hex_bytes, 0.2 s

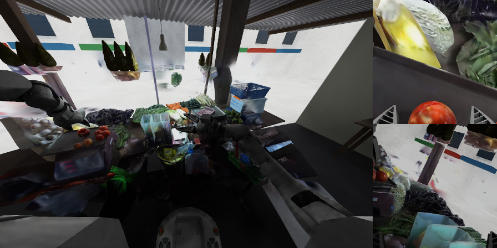R -30 351 561, -88 9 46, 39 -41 82, 104. L -672 384 541, -39 79 48, 78 1 63, 72. Base. Camera 722, 0 55 83, 100 0 0

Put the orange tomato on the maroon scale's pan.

8008008008008008001FE8D081E6EE7F47FF7FF612800800800
